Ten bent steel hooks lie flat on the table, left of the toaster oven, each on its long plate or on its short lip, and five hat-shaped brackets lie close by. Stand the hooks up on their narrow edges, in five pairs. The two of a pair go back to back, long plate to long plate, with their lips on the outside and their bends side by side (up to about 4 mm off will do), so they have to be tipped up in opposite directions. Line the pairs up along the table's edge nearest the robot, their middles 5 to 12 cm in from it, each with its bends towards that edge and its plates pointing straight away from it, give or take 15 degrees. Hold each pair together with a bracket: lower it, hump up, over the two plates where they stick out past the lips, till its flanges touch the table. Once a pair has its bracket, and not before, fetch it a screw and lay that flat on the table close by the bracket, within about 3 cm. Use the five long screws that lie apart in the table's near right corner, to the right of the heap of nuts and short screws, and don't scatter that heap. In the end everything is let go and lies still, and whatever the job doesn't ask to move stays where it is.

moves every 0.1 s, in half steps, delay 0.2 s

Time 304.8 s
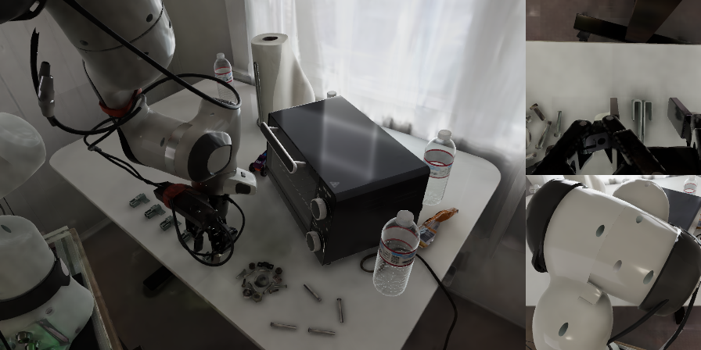C538 R454657378478594475424500565053e433498338

R500504500
hold
R502498496
R502498496
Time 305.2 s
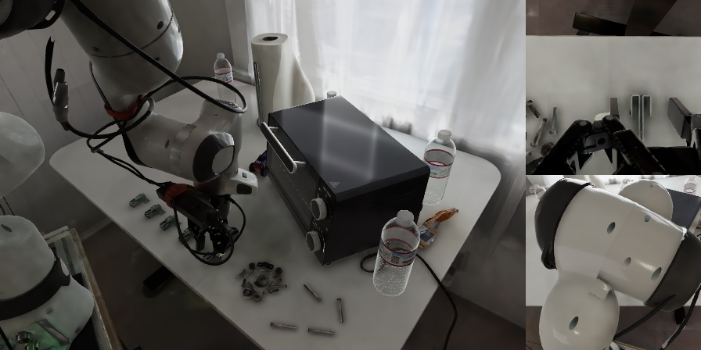C538 R454659380478594475425500566053e436500338

R500498497
hold
hold
hold
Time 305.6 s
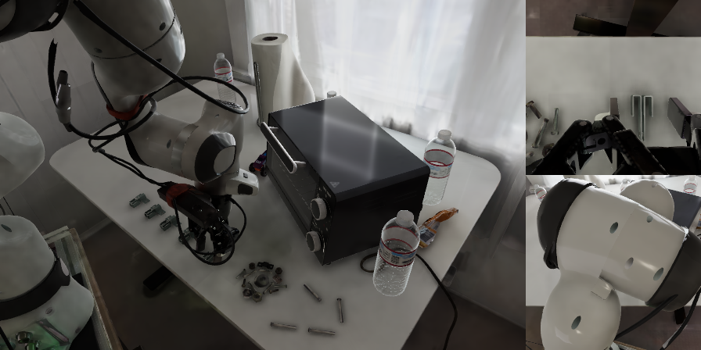C538 R454659379478594474425500566053e436500338

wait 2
R500498497500500500460
R500498497500500500460
R500498497500500500460
R500498497500500500460
R500498497500500500468
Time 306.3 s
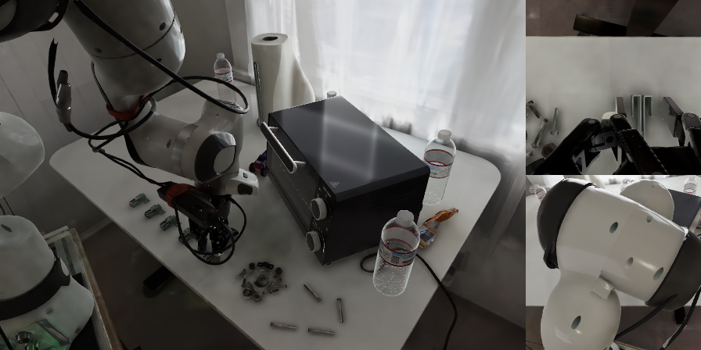C538 R454659379478594474425500566037e436500338

R500498497500500500477
R500498497500500500481
R500498497500500500481
R500498497500500500481
